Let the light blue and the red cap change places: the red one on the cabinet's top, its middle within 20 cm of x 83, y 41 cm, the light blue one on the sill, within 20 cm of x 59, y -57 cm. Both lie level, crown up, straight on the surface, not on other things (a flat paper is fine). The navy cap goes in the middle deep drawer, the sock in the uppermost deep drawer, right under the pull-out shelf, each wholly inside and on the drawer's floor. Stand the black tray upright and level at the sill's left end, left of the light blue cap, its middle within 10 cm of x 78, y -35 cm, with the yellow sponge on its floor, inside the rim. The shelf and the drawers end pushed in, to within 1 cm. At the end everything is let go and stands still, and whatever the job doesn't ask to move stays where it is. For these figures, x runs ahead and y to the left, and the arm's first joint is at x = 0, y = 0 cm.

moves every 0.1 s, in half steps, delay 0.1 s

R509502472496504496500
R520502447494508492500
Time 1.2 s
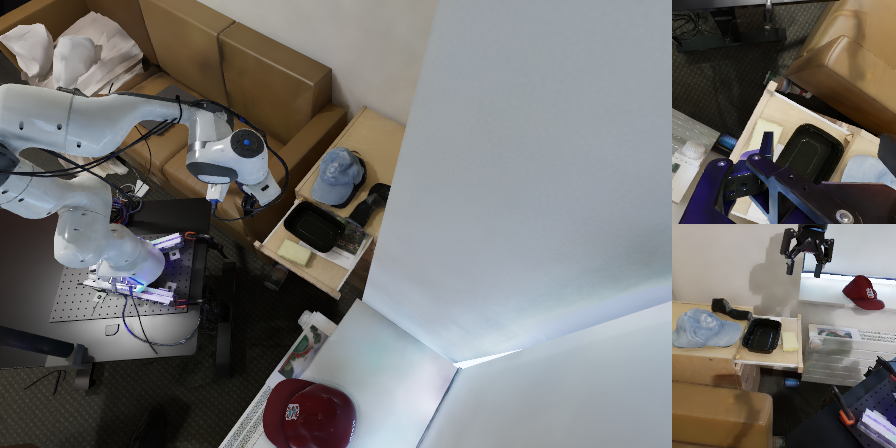C563 R440742391484597520509482598085e340633360

R539504400489516485500
R548504362485520479500
R556504338481524475500
R556502328479526475500
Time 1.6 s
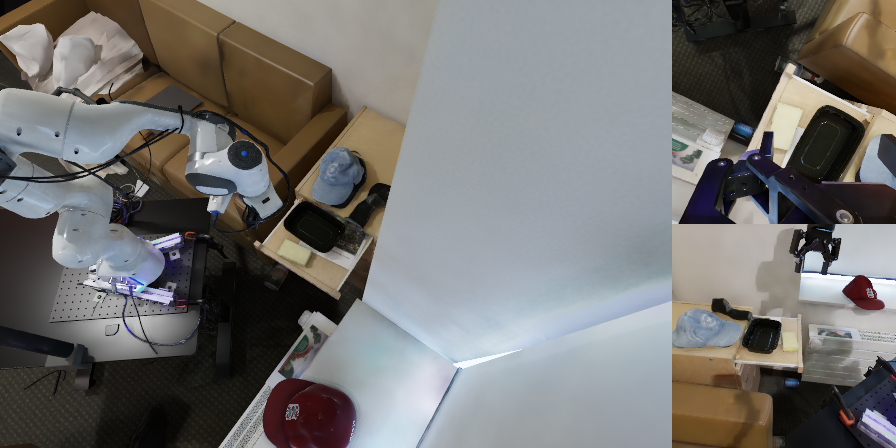C563 R447743374493599515516486598085e340633359

R554500328479528473500
R554500330479528473500
R554502332479528473500
R556506334479528475500
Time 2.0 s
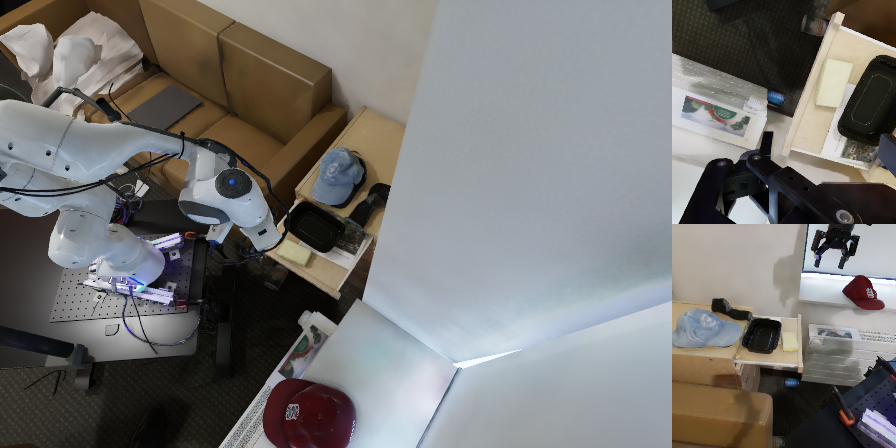C563 R455743351507600506527492596085e341633357

R558510332479528475500
R562514333479528475500
R562518331483518479500
R564518331487508483500
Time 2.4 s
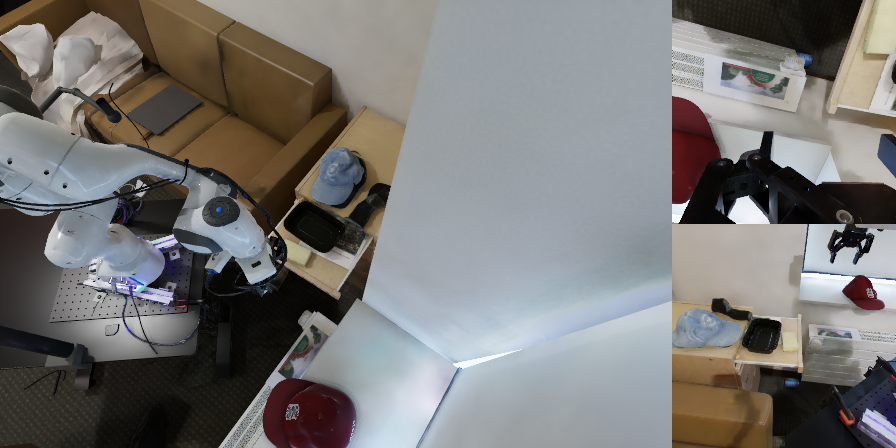C563 R463744326521598495539497592085e344633355

R568516327490496490490
R572516321492486492490
R576518321494482494485
R580520320496480494494
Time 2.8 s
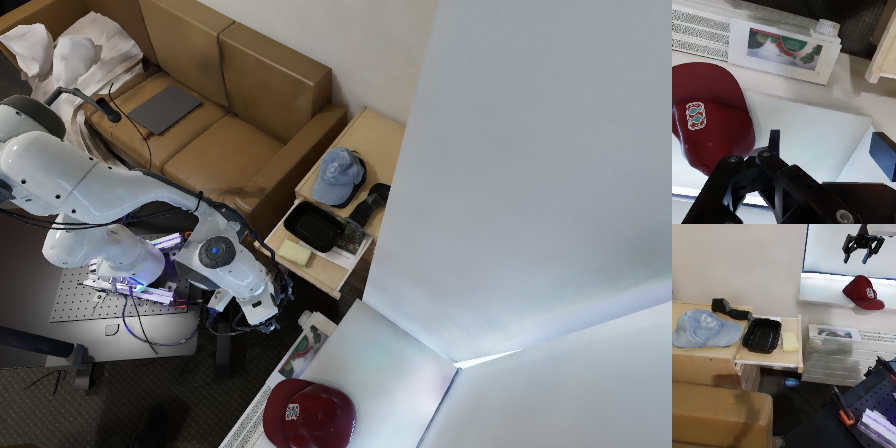C563 R469746301527596491538498592075e354635351

R582524320496478494488
R582526320496478494493
R580526322496478494489
R578526327498478494495
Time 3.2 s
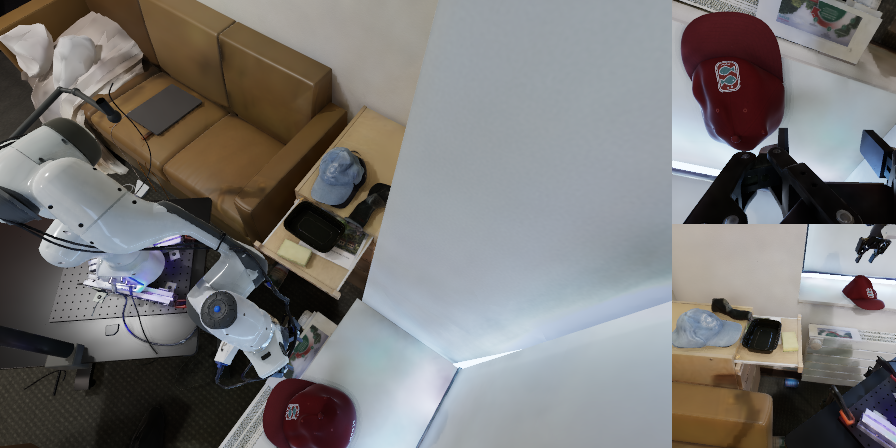C563 R478750272532594491528499596062e370642342

R577524347498478494491
R574524363500480494495
R571530393500484496494
R570536417502486496500
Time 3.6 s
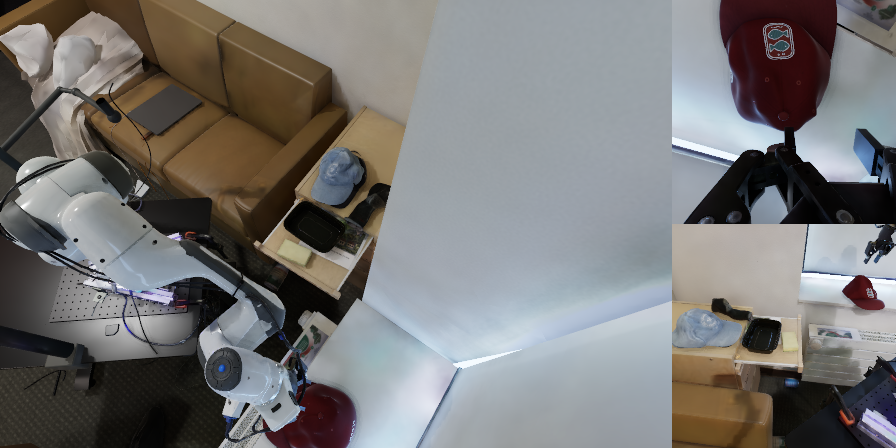C563 R485754251534594492520501598052e381651332

R569552441502490496500
R570564457502492496500
R561562471502494496500
R553552478
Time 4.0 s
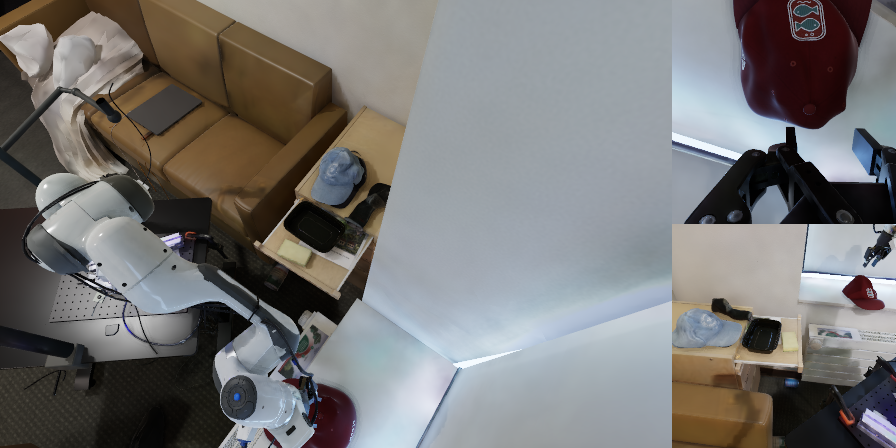C563 R491761246534594494517500599051e388658327

R541528482
R531508481
R525494483
R521490485
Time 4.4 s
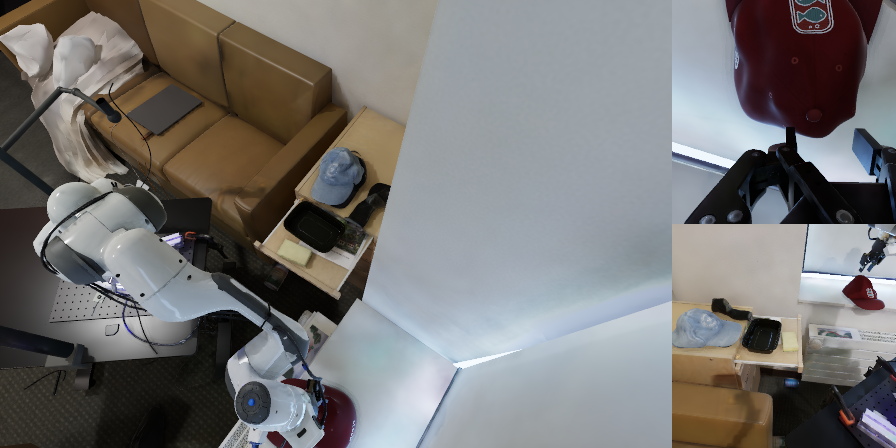C563 R494768245534594495516500599051e392663324

R519490487
R517494489
R512496491
R508500492
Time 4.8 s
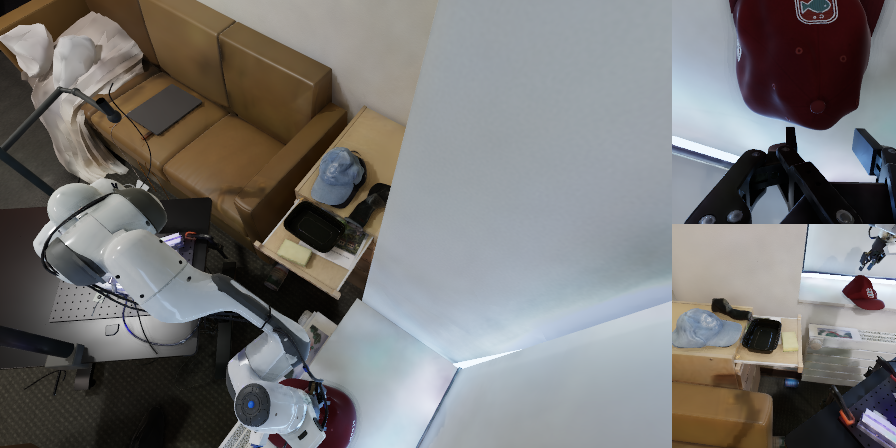C563 R496766244536593495516500599051e392664323

R504500496
R502500500
hold
hold
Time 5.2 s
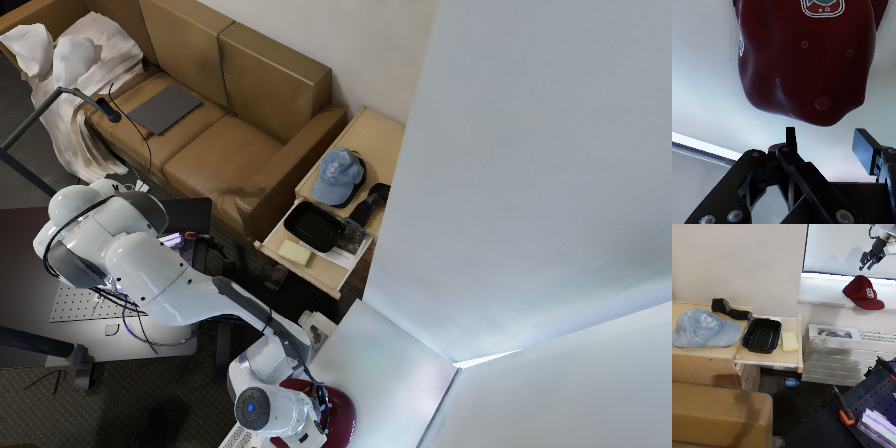C563 R497766243536593495516500599051e392665323

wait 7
R498516502502502502500
R496530502
R496546502500504500500
R496556500500506500500
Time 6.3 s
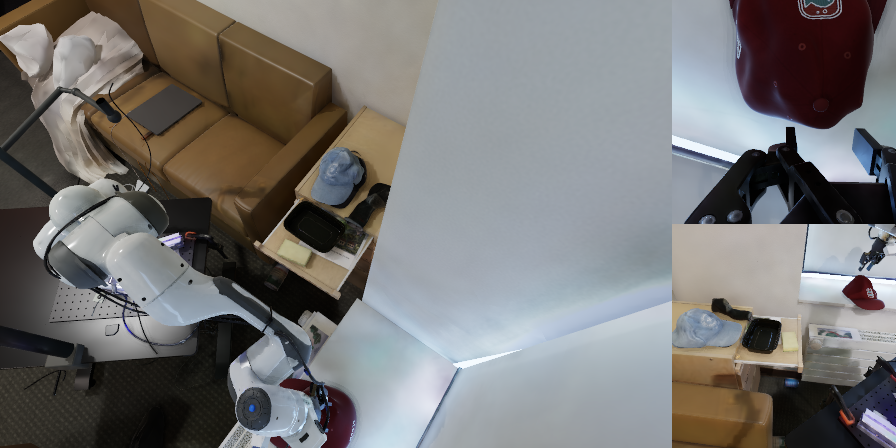C563 R496769244536593496516498599051e393666322

R498554498498506500500
R498548498496506500500
R500534498496506498500
R500524498496504498500
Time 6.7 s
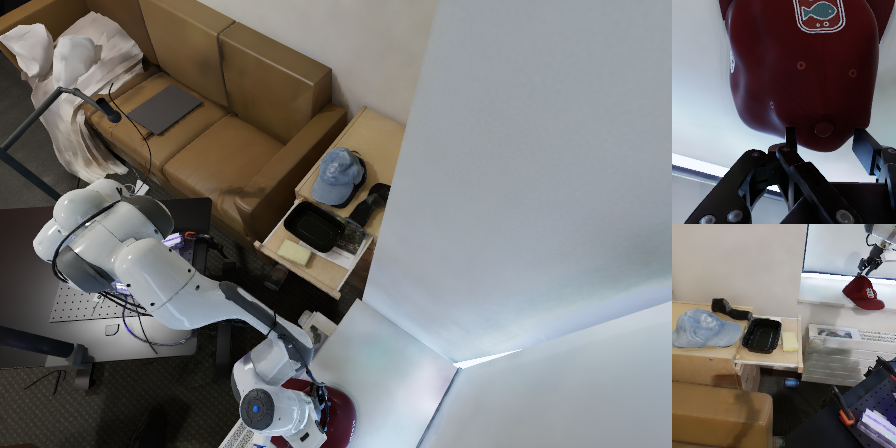C563 R496775244535594496517498599051e394668322

R500514498496504498460
R500508498496504498460
R500506498496504498460
R500506498496504498462
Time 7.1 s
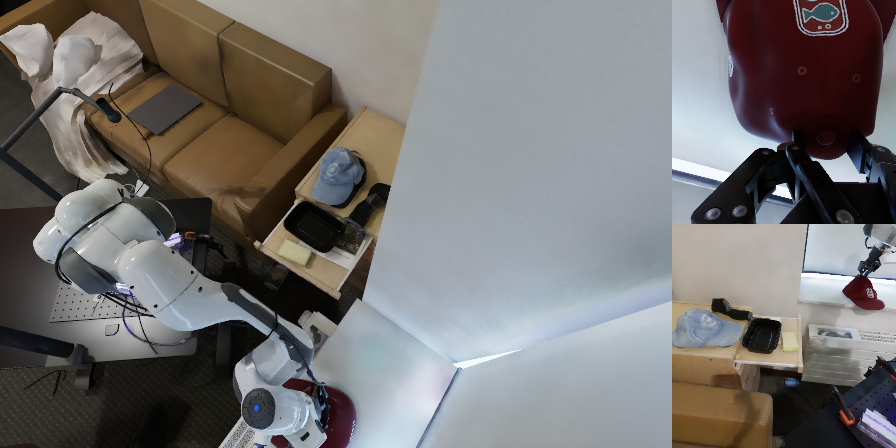C563 R496777244535594495518498598029e395669321

R500506498498504498472
R500506500498504498480
R498506500498502498484
R498506500498502500484
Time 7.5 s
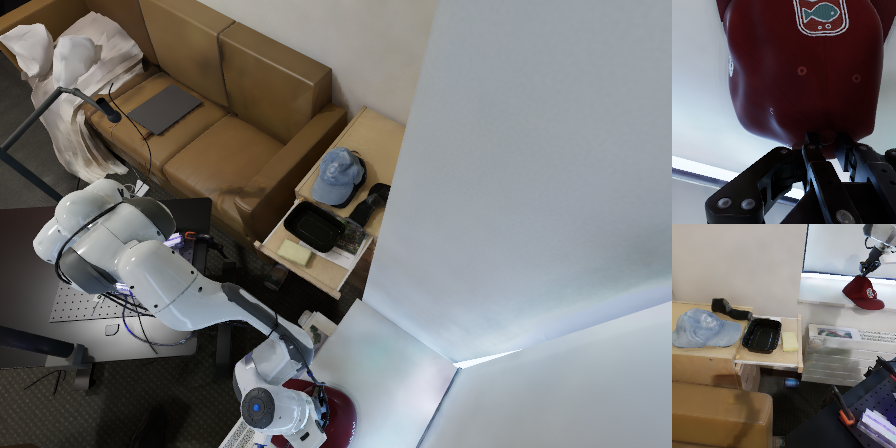C563 R496777243535593495518499598017e395669321

R496482502498502500484
R496460502
R496448504
R494438504
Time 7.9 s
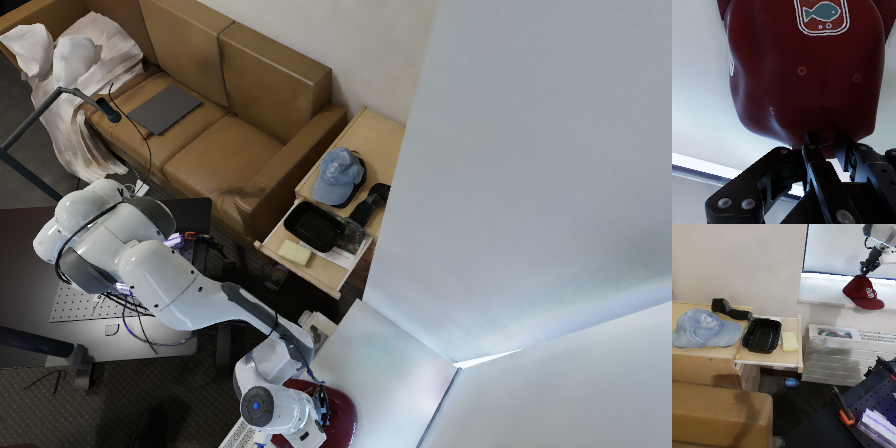C563 R497776243536593494519499598017e395669321

R492446506
R488460507
R484474507502498506490
R484482507502498506490
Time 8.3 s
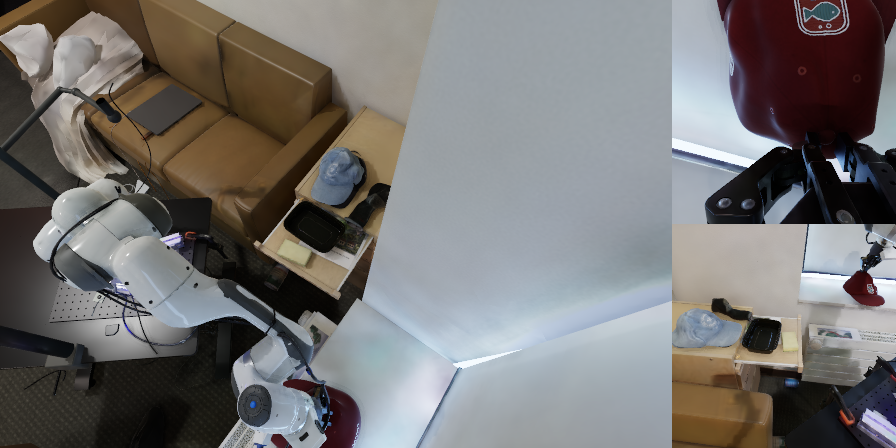C563 R498771243538592493520499598017e393667322

R486486505502498506490
R490488504
R494494502
hold
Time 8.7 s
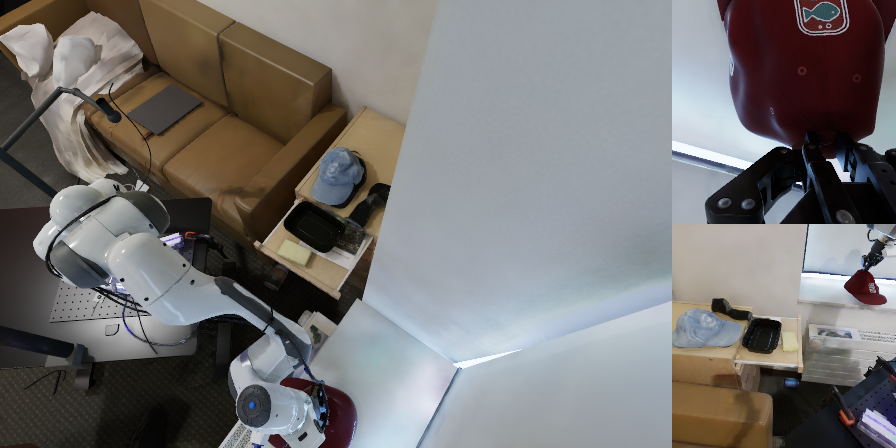C563 R496769243536593494519499598017e393665323

hold
hold
hold
hold
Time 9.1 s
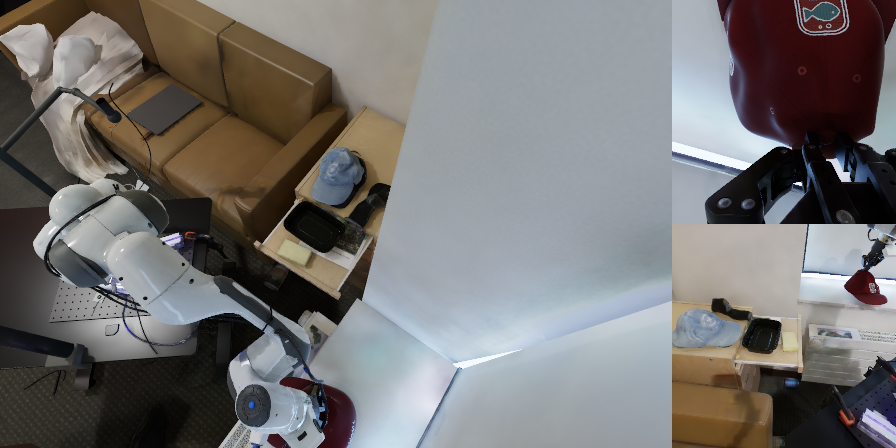C563 R495769243535593494519499598017e392665322

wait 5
R487500475
R470498453
R442498411
R421496380
R413496356500504498490
R417496344500508498490
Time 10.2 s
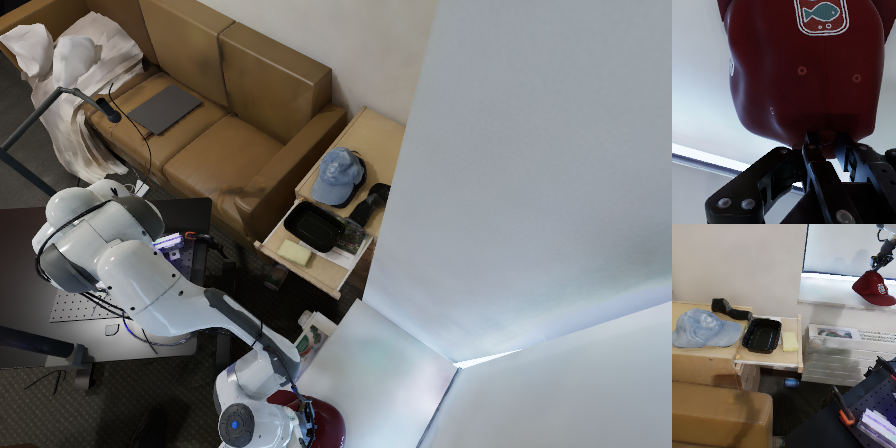C563 R484768229534594493521500598017e389666318

R433502343500530496490
R449506343500550496490
R469512352500564494490
R484514361502570494490
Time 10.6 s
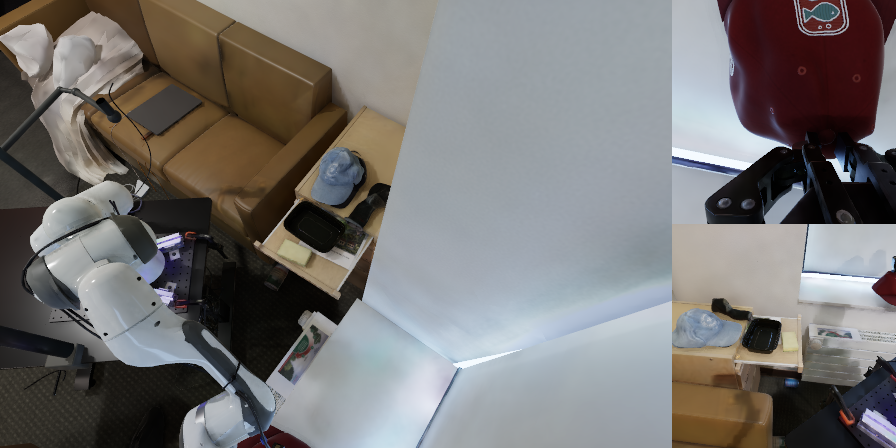C563 R470767209532594486538501593017e387669311

R496516374502566494490
R499516384500562496490
R506520406500550496490
R509524426498542498490
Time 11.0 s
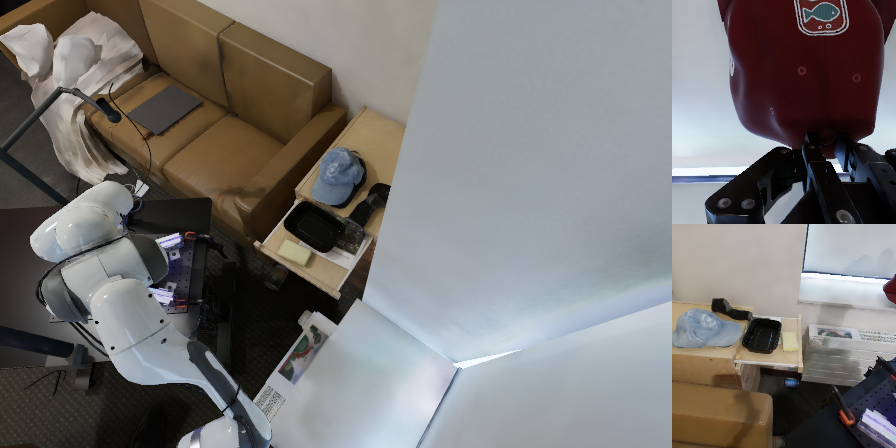C563 R465768191526594477567500574017e389678307

R515534445498528498490
R514542457498516498490
R513544469498508500490
R509542474
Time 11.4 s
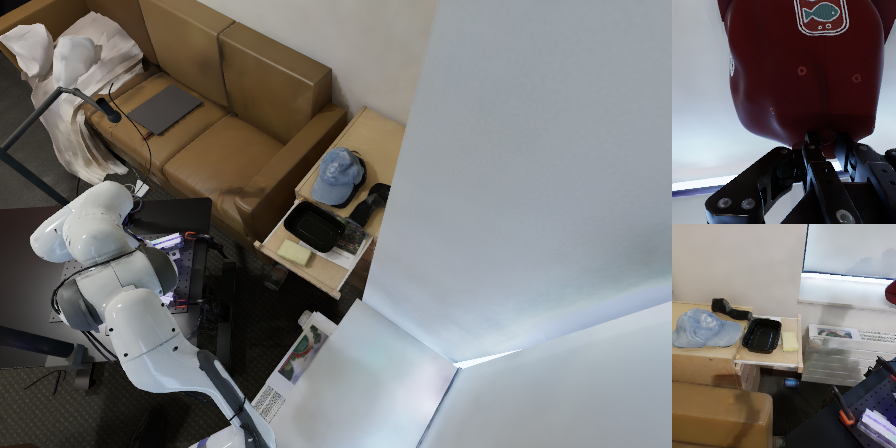C563 R465772185523593473577500564017e391686304

R509532478
R507522480
R507512480500500496529
R507506482500500496529
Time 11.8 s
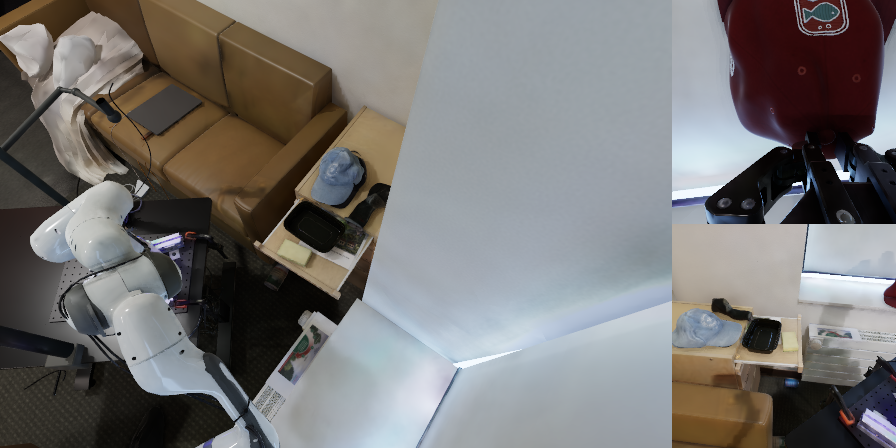C563 R465776184521594473578501563017e392689303

R507504482500500496528
R507506486500500496520
R507510488500500496510
R506512490
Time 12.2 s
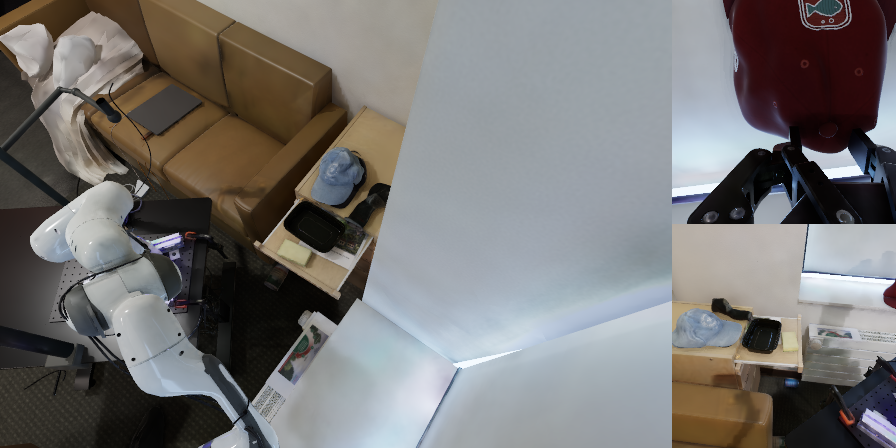C563 R465775183522593472578501563045e392690302

R506510494
R508504498
R508500500
R506496502
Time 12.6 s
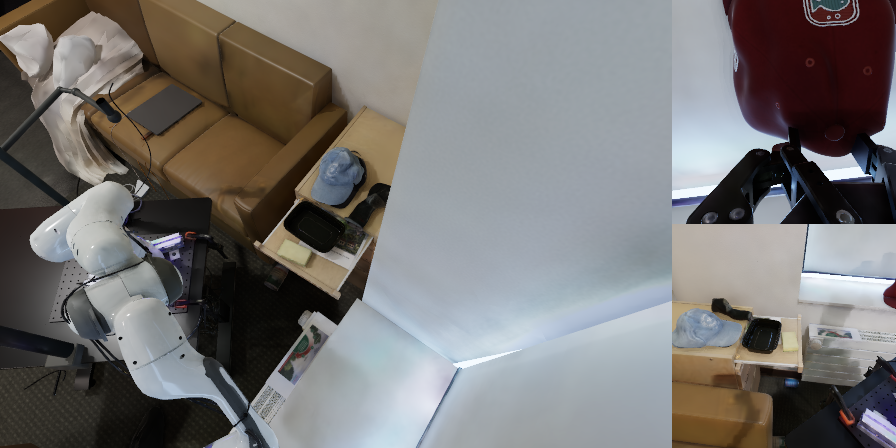C563 R466777182523593472578500563045e392693301

R502496502
hold
hold
R498500502
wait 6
R496472506
R494446508
R491424520
